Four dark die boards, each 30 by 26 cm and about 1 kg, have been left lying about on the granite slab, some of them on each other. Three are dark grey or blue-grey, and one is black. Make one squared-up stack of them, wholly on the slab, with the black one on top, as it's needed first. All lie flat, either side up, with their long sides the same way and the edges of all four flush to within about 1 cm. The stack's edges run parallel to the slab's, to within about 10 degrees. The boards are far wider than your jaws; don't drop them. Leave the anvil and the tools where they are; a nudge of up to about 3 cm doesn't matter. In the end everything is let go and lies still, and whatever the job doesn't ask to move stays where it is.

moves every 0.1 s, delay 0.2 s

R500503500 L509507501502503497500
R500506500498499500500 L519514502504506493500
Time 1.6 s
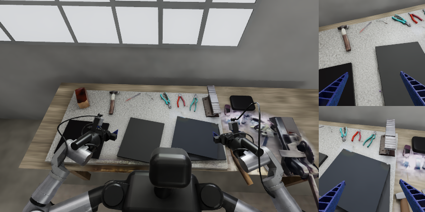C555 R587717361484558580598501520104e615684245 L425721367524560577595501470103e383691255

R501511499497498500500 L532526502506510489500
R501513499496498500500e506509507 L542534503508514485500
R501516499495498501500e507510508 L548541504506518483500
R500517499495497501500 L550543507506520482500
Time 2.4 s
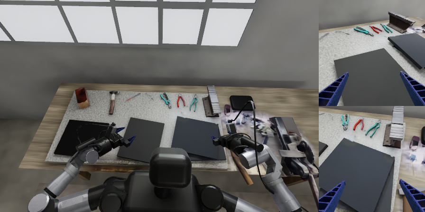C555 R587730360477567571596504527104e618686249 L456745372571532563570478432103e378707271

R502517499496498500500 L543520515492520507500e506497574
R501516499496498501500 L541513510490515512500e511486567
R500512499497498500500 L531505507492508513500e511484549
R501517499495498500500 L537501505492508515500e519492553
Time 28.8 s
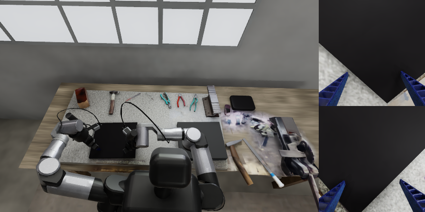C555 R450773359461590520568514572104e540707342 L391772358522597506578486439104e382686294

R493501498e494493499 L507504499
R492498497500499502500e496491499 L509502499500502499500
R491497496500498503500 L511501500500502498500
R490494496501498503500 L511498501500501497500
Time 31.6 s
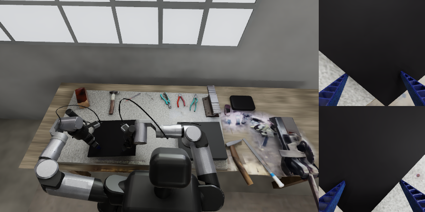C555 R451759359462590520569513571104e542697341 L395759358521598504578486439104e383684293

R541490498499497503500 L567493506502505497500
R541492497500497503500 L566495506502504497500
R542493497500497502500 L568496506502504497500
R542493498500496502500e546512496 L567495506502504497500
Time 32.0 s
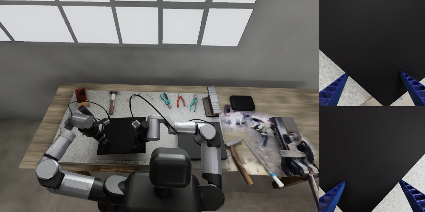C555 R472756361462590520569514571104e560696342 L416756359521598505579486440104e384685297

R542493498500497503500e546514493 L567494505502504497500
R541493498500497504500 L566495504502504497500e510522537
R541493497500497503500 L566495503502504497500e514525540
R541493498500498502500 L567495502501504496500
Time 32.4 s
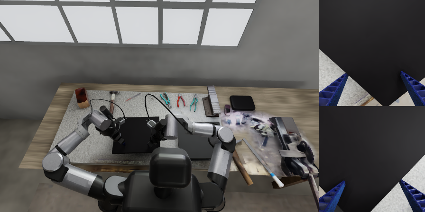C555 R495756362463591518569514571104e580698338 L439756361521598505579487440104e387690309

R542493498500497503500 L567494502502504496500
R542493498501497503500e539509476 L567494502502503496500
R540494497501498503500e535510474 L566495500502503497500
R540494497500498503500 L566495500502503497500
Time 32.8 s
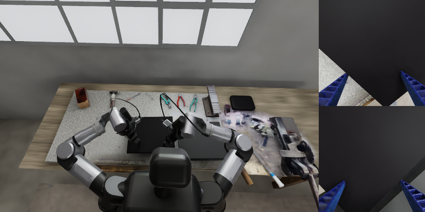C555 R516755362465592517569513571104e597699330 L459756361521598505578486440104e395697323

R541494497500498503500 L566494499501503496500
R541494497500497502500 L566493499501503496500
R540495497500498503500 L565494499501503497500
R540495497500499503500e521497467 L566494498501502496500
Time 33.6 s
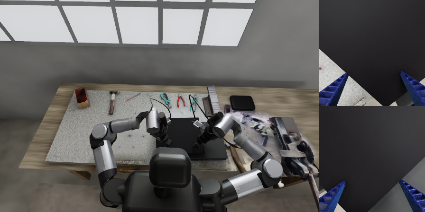C555 R562755359467594514569513572104e619696301 L505755359521598505578486439104e431699345

R540496497 L566493495501502495500
R539496498500499503500e502490482 L566494495501501495500
R530501498e501496489 L556499495500501496500
R522505497499499503500 L546503495500501496500
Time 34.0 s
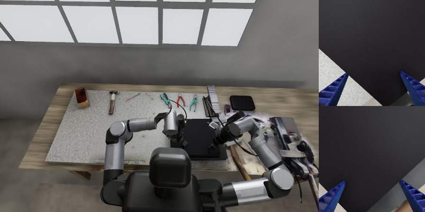C555 R587755357469594513568513572104e622689289 L531755357521598505578487438104e453697346

R508508499 L528506498501501497500
R497509500501499502500 L515508499501501497500
R492508499500499502500 L508506499
R492506496499498502500 L506505497
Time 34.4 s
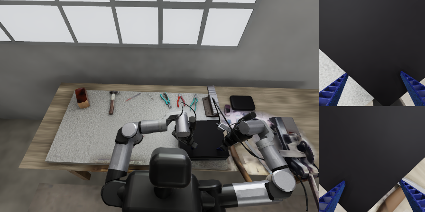C555 R596759357469594513569513571104e622688286 L540759356521598506577487438104e464698345

R496501499500499501500 L503501499500501499500
R501499499 L499500499499500500500
R505495499 L495496499
R508492499 L492492500
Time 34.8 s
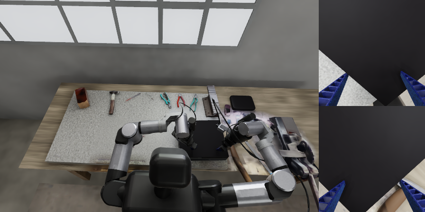C555 R596760356469594513569513571104e622688286 L540760356522598505577486438104e463698345

R506494500 L495495501
R502498500
hold
hold
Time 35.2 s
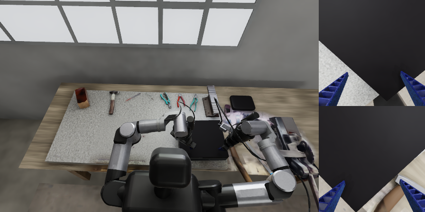C555 R599758356468594512569514571104e622687285 L538758356522598505577486438104e461697345

R500490500 L498490499
R500480500 L497481499
R501473500 L481473500
R503472499 L464471500
R505473499 L458473500
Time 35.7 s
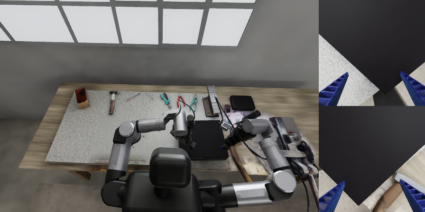C555 R599751355468594512568514572104e622686286 L534751355521598504577486438104e457694345

R504476499 L457478498
R503484499 L468486499e469485496
R502490500 L480491499e479485494
R500495500 L490496500
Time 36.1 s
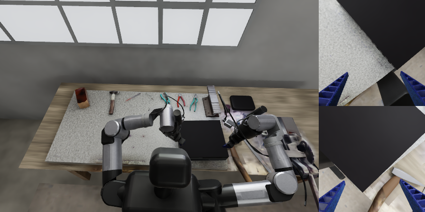C555 R601742355469594512568514572104e622685286 L519742355522597505577486438104e445690346

L497499500
hold
hold
hold
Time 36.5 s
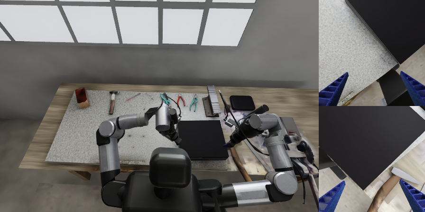C555 R601740355468594512568514572104e622686286 L515740355522598505577486438104e440687344

hold
hold
hold
hold
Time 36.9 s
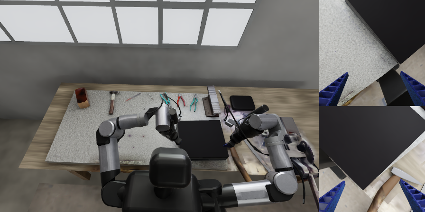C555 R601740355468594512568514572104e622686286 L515740355522598505577486438104e440687344

hold
hold
hold
hold
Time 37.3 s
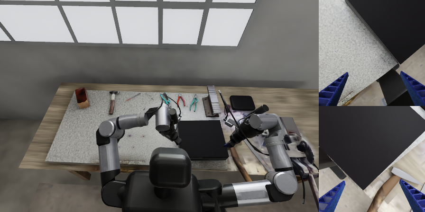C555 R601740355468594512568514572104e622686286 L515740355522598505577486438104e440687344

hold
hold
hold
hold
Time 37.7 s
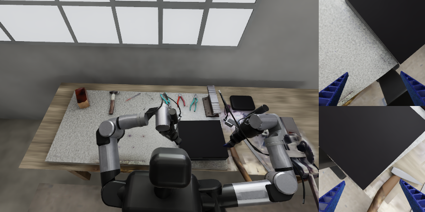C555 R601740355468594512568514572104e622686286 L515740355522598505577486438104e440687344

done
